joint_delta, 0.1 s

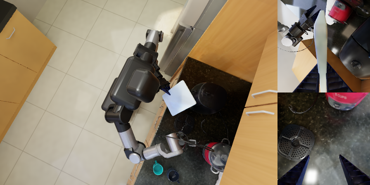R joints -57 -50 19 -105 -60 98 -66, 484 -196 130, 45 18 -87, 37 -93 0, 75. L joints 5 63 -65 -135 60 -53 -69, 260 85 173, 80 -55 23, 59 66 -47, 14. Camera 129 -209 1353, -8 17 -98, 91 41 0

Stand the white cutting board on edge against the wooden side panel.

R500500500500500500500499 L547502540515478445506486
